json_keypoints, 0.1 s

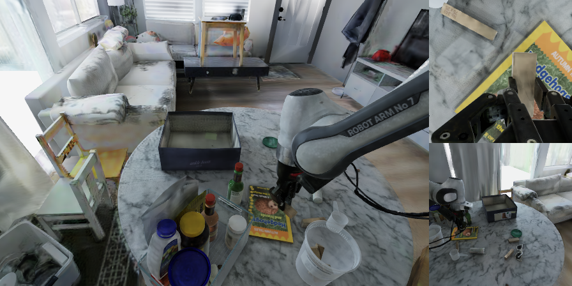R 502 11 70, -16 2 -99, 12 99 0, 25. Camera 371 443 586, 57 -55 -61, -66 -75 5
{"arm": {"points": [520.5, 8.9, 188.2, 498.8, -11.5, 69.8, 504.3, 32.9, 69.7]}}

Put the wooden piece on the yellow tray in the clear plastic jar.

{"arm": {"points": [510.9, 15.6, 252.6, 491.1, 3.9, 134.4, 489.1, 24.2, 134.5]}}
